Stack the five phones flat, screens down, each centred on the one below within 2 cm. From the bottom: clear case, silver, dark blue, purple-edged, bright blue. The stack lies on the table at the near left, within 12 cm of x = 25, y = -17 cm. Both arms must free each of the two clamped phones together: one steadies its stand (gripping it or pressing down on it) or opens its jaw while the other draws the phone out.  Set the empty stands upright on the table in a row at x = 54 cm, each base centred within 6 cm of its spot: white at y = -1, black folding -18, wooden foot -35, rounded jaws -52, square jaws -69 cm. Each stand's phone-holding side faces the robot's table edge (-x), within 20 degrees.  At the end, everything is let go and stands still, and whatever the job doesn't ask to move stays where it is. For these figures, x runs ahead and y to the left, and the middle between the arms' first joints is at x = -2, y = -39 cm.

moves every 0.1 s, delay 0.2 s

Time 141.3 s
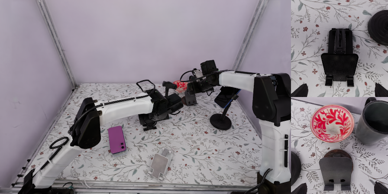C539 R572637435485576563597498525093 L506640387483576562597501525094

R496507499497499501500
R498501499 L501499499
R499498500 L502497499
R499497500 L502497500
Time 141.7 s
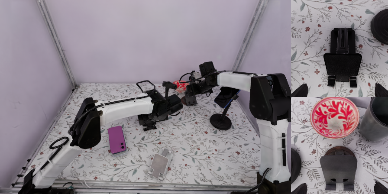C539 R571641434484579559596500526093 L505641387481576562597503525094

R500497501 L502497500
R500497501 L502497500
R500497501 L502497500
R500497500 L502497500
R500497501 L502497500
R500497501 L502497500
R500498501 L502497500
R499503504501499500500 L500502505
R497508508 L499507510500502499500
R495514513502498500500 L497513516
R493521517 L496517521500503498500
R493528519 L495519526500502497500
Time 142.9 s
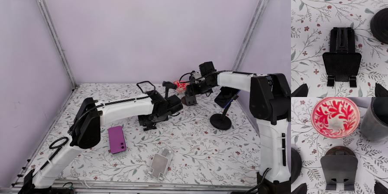C539 R571641435484579559596500527093 L506642387482576562597503524094

R493529520 L495521528500501497500
R494523519 L498517525501501496500
R494518517 L501517521500501496500
R495511512 L502516513
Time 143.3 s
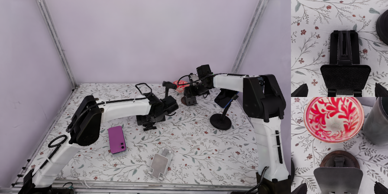C539 R570648439484579558596500527093 L503647393482576563597503524094

R496506508 L502512509
R497504506 L501512506
R497504505 L500512505
R497504504 L499512504
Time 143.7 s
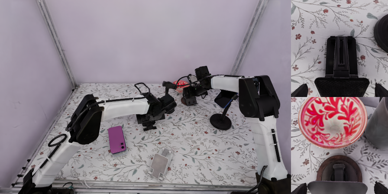C539 R570651442484579559596500527093 L504648396485575564597500523094

R497505504 L499513504
R497506503 L498512503
R498505502 L499511502
R498502501 L499511500
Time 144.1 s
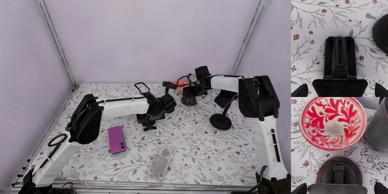C539 R569651443483578560596500527093 L504648396486575564597499523094

L500510499
R499498500 L500509499
L499505499
hold
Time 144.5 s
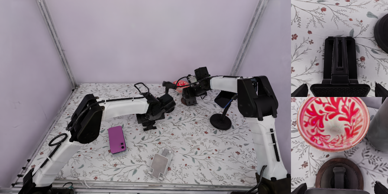C539 R569652443483578560596500528093 L504650397486576563597499523094

L500497500
L500497500
L500497500
L500497500
L500497500
L500497500
L500497500
L500497500
L500498500
R500499499500500500460 L500498500501500500460
R500499499500500500460 L500498500501500500460
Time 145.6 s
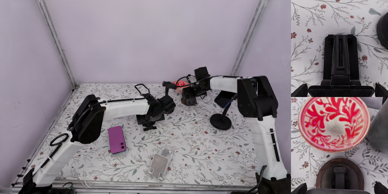C539 R569652443483578560596500528093 L503652397485577563597500523094

R500499499500500500474 L500498500501500500473
R501499500500500499486 L500498500501500500484
R501499500500500499486 L500498500501500500484
R501499500500500499486 L500498500501500500484
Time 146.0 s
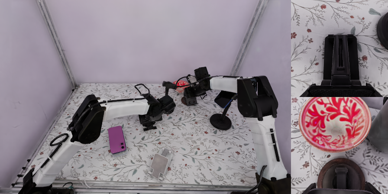C539 R569652443482578560596500528068 L503652397485577563597500523069

L500498500
L500498500
R501490500500501500490 L500490500
R502481500 L500482500500501501490
R503462494498505500490 L497468502499504502490
R503444489498508501490 L494454504498507503490
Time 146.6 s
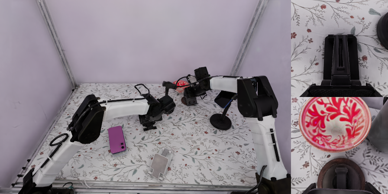C539 R569652443482578559596500528068 L503652397485577563597500523069

R500428470498512501490 L479446517499509501490
R497415453500516502490 L464440531500510498490
R492414436501519501490 L446445545501510496490
R490425425501521501490 L440455554503510495490
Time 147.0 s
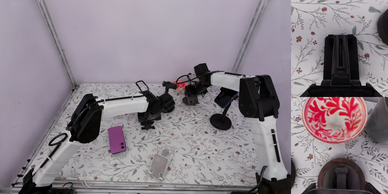C539 R569645438486583554597501524068 L500647397485578560598507516069

R484449421501523500490 L444472556504512494490
R481470421500525499490 L451485554504514494490
R469488428501523499490 L456493553504515494490
R458495435504522499490 L458493555506515493490
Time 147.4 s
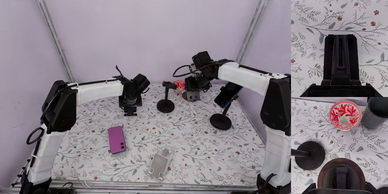C539 R560621416492581558599502512068 L476638411486580559599508512069

R447507455506518500490 L461498554508513492490
R441517471507515500490 L463503552510510492490
R443531497506513499490 L482507540510509492490
R443544518504512498490 L500510530510508492490
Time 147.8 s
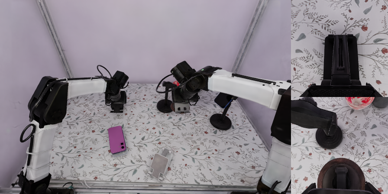C539 R540620394497581558600501504068 L456646424490582556600508505069

R451552533504511498490 L514508522510507493490
R458554538505509499490 L520510517508507493490
R475546531507508499490 L518507514506505494490
R486538525508507501490 L516506512504504495490
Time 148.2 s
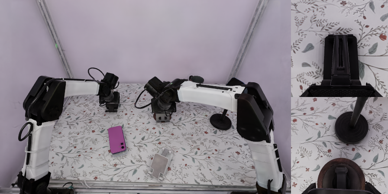C539 R519637395501582557600499500068 L448650430494580560600505503069

R495524517508506501490 L514505509503504496490
R499515513508505502490 L513504508502504496490
R502510510507505500490 L513504507502503496490
R505509507506505499490 L513504507502503496490
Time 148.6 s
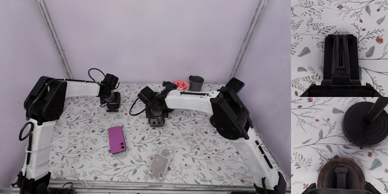C539 R513650400502582558600499498068 L449651431496578563600504502069

R506506507505505498490 L512503506501503496490
R506505506505505498490 L509502504501502497490
R507505506504505498490 L506501502
R508505506504505497490 L505501501
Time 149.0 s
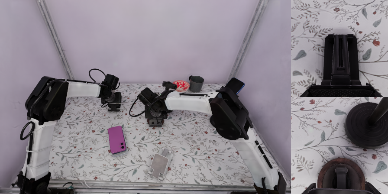C539 R512651401501581559600501498068 L451651432498577564600502501069

R507505505503504497490 L504501501
R506505503502503498490 L503501501
R504503502 L503501500
R503502500
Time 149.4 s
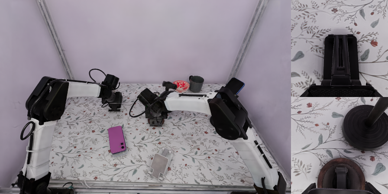C539 R513652402503579561600500495068 L452651433500576564600501500069

R503502499
R502502499
R502502499
R502502498
R502502498
R501502498
R501502498
R501502498
R501502498
R501502498499499499527 L500501499499500500526
R501501498499499499527 L500501499499500500526
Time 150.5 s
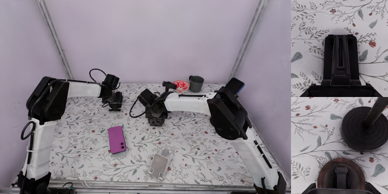C539 R514652403504578563600500493068 L452652433500576565600500499069

R501501498499500499522 L499501499499500501522
R498497501 L495497501
R498496501 L491495503
R498496502 L492495503
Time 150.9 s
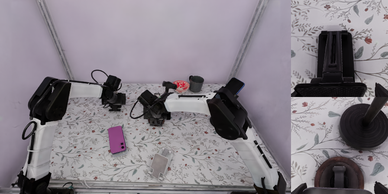C539 R515653402505578562600499493093 L455653432502577563600500497094

R497495502 L494495503
R497496502 L495495502
R497497502 L495496502
R499491496 L494488496
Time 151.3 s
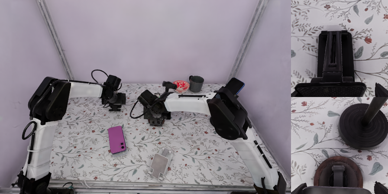C539 R515653402506579561600498493093 L455653432502577563600500497094

R499484490501501501500 L494479490501498500500
R499472477500501501500 L496462476503497500500
R497457465500500503500 L498445465505496500500
R508444450498499506500 L516437453509496500500
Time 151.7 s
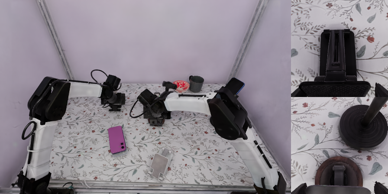C539 R515652402506579561600497493093 L454652431501578562600501498094

R520436441496498509500 L536438449511498500500
R541442438493497514500 L558458447511500501500
R549453438491495518500 L566477447510500502500
R556467443491493522500 L566498452510498502500
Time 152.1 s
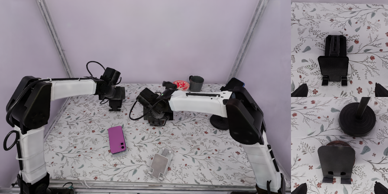C539 R516638388502580560600500496093 L460631421501571571600499500094

R553474450494491526500 L566506456511497502500
R548479459499487529500 L567518463512496501500
R543481463504483530500 L570527468513496500500
R537482469511478530500 L569534472512497499500
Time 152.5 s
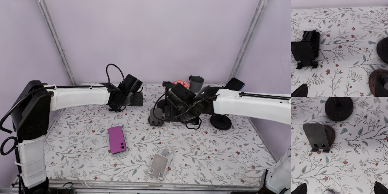C539 R537627370487583555599517499093 L484628404504564577600501494094

R534482472516475529500 L567534473512498497500
R532483480524474526500 L552525479511498496500
R532483485529473523500 L538517485509498496500
R528486491533474518500 L519506493507497496500
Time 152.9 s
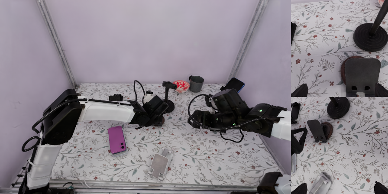C539 R557622360461571559591540511093 L507640393505558581600504491094

R523487495535473514500 L509498500506497496500
R518490499537474508500 L502496503505496497500
R518492503537476504500 L501497502504497498500
R517492506537477500500 L501498501503498499500
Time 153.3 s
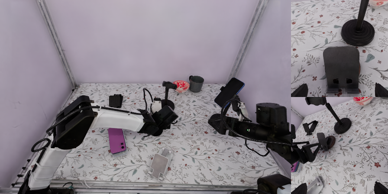C539 R575621359447546571582548530093 L514644389507555583600502490094

R516490509538479498500 L501500501502498499500
R512492510535480495500
R509493508534481494500 L501502500
R506489508533483492500 L501502500
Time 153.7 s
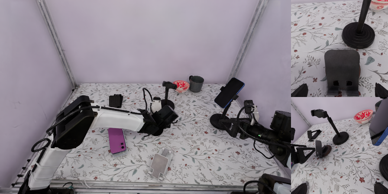C539 R586624364442528576579540546093 L514643390506553585600501492094

R507488508533484491500
R507491510531486489500
R509493511530487488500
R513497519528488488500
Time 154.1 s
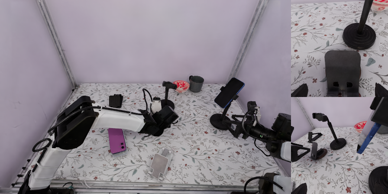C539 R593628371437517576576529558093 L514643390505552585600501493094

R519498528527489488500
R528502537523490490500
R532507539519491491500
R529505525515493493500
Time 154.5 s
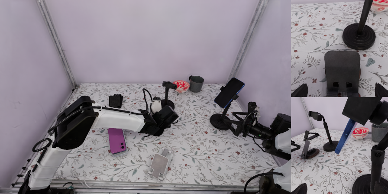C539 R600634380434510574575516564093 L514643390505552585600501493094

R523504511510494496500
R509500496507494497500
R500497491506493498500
R493496490505492498500
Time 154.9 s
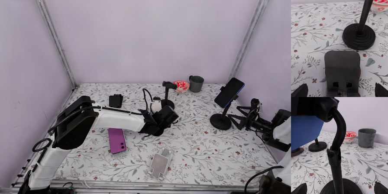C539 R612638391435506575576506565093 L514643390505552585600501493094

R492496490504493499500
R493497491503494499500
R494497492503494499500
R494498492502495499500
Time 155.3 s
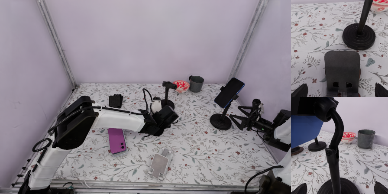C539 R612637391433505575575504566093 L514643390505552585600501493094

R496498494502496500500
R497499496
R498500497
R499502498
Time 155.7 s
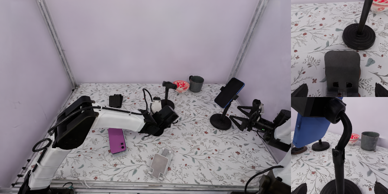C539 R611637389430504572572501570093 L514643390505552585600501493094

R500503499497501502500
R500503499497501502500
R500503499497501502500
R500503500
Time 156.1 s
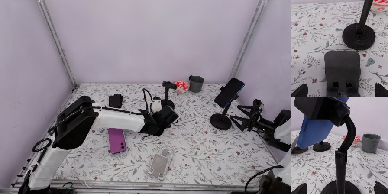C539 R611636389429503571571499571093 L514643390505552585600501493094

R500502500
R501502501
R501502501
hold
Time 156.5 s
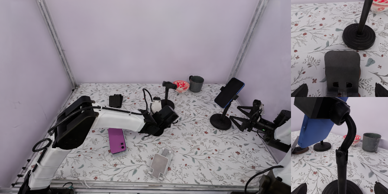C539 R610636389429503571571501571093 L514643390505552585600501493094

hold
hold
hold
hold
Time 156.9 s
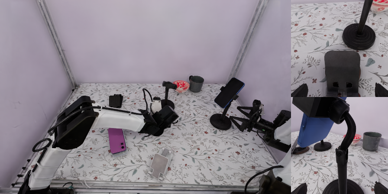C539 R610637388429503571571502571093 L514643390505552585600501493094

R497500507500501499468 L501504506
R494501513500502499468 L502508511
R488502519501502499480 L503512518
R484502523 L503515524
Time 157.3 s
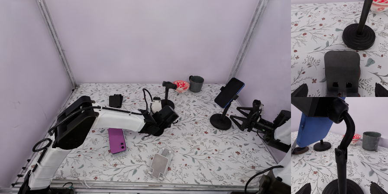C539 R611637389430504571572503570072 L514643390505552585600501493094

R482498525503500498500 L502515529
R483493526505500497500 L503512530500500498500
R485490523506499496500 L504509526501500497500
R485491520506499497500 L505507522501500497500
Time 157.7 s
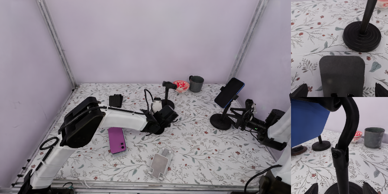C539 R606640394430506571572507570062 L514649396503553585600503494094

R491492514505499497500 L505503514501501497500
R495493510505500498500 L504500509501501497500
R498492507505500498500 L503497505501501498500
R499492506505500498500 L503496505501501498500
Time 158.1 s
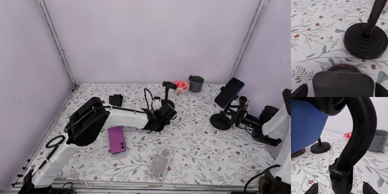C539 R602640398429506571571505570062 L515652402503553585600502495094

R498491506505499498500 L502497505
R498491506505499498500 L502497505
R498492505505499498500 L502498504
R498494503503500499500 L501498503
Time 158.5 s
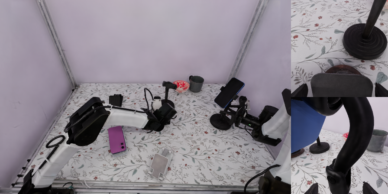C539 R602640399430506571571504570062 L515652402504553585600502495094

R499497501
hold
hold
hold
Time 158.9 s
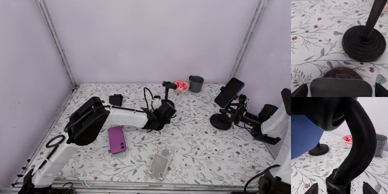C539 R601638400430504571571501570062 L515651403504553585600500494094

hold
R500500499500500500460 L500500500500500500460
R500500499500500500460 L500500500500500500460
R500500499500500500460 L500500500500500500474
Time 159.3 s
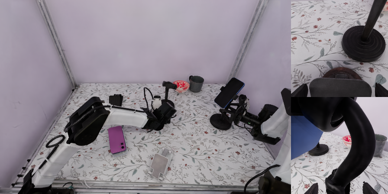C539 R601638400430504571571501570055 L515651403505553585600500494087

R500500499500500500477 L500500499500500500486
R500500500500500500484 L499500499500500500486
R500501499500500500484 L499500500500500500486
R500501499500500500484 L499500499
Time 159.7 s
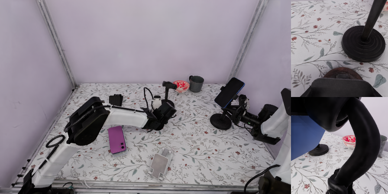C539 R601638400430504571571501570016 L516651403505553585600500494068

L499500499
L499501499
L500493499
L500484499
R500495499 L497470498500501500490
R500489499 L495456497500502501490
R501475500 L482453507
R501462500 L470451519500502501490
R499448502500502500490 L461457543502499498490
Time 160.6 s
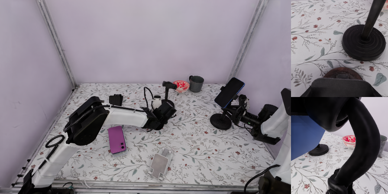C539 R601638400430504571571501570016 L515650402505554584600502493068

R497437503503504499490 L457469562503498498490
R475437499506501498490 L464482573504497498490
R452443494507497498490 L474488577505499497490
R433457489506490498490 L490494572506500496490
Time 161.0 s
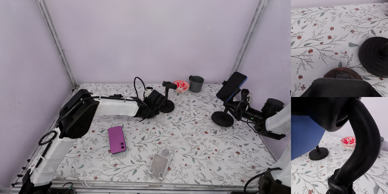C539 R601629400433507574574507567016 L502645415502557582600504495068

R426467487505486499490 L497500564505501496490
R430473488506483499490 L503506541504501497490
R433475489508482500490 L506508523504502497490
R433474489510480500490 L508506508503502498490
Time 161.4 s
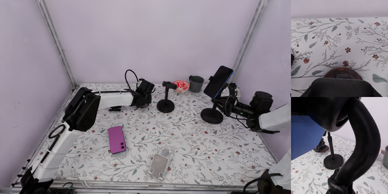C539 R580622397424509565565508575016 L494648438499555583600503500068

R431473491512477501490 L508505504503502498490
R430477494512475502490 L507504502503501498490
R430480495512473503490 L506504501
R434484493513471504490 L505504500
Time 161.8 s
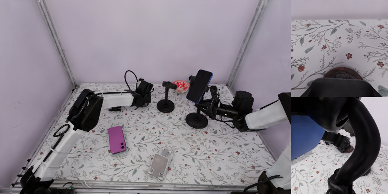C539 R558624391412511547548511587016 L494651442500554584600501499068

R438487491514470505490 L504503499
R454491495515475506490 L504503499
R468494498516479506490 L504504499
R484493499516485506490 L503503499
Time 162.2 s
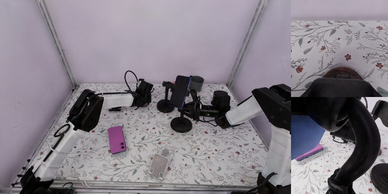C539 R539632389404512524526515595016 L495651442500553585600501499068

R492491500517489507490 L502503499
R496495499514493505490 L502504499
R497499499512495504490 L501504498
R498505500506497502490 L501504498
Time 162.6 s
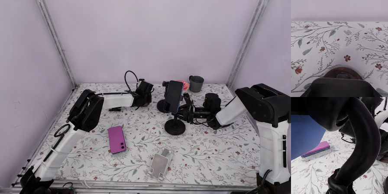C539 R533637389401508513513510599016 L495651443501552585600500499068

R499511500502498501490 L501504498
R499510501 L501504498
R499509501 L501504498
R500508502496499499490 L501504498
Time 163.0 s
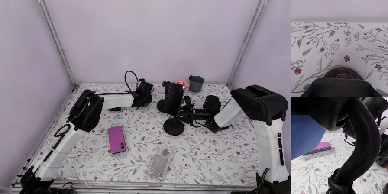C539 R533638388401504510510502599016 L495651443501552586600500499068

R500508503495500498490 L500503498
R500508503495500498490 L500504498
R499508502495500498490 L500503498
R500508502495500498490 L500503498
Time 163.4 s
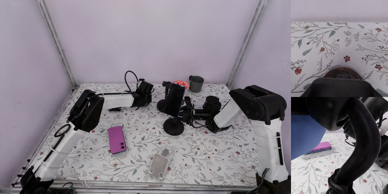C539 R533638388401503510510500600016 L495651443500551586600500499068

R500508502495500499490 L500503498
R501508501495500499490 L500503498
R500507500495500499490 L500503498
R501507499495501499490 L500503498
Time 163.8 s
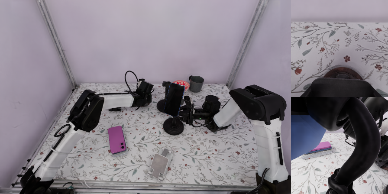C539 R532638388400503509509500600016 L495651443500551586600500499068

R500506499496501499490 L500503498
R501506499496501499490 L500503498
R501506499496501499490 L500503498
R501506499496501499490 L500503498
R501506499496501499490 L500503498
R501506499496501499490 L500503498
R501506499496501499490 L500503498
R501505499496501499490 L500503498
R501506499496501499490 L500503499
R501505499496501499490 L500503499
R501505499496501499490 L499503499
R500505499496501499490 L499503499499500501527
R501505499496501499490 L499503499499500501527
R501505499496501499490 L499501500499500500522
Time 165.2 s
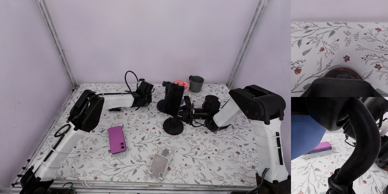C539 R532638389400503508508500600016 L495651442501552586600500499070

R501505499496501499490 L498491505
R501505499496501499490 L497481509505498497500
R501505499496501499490 L498479509505498496500
R501505499497501499490 L499480508505499497500
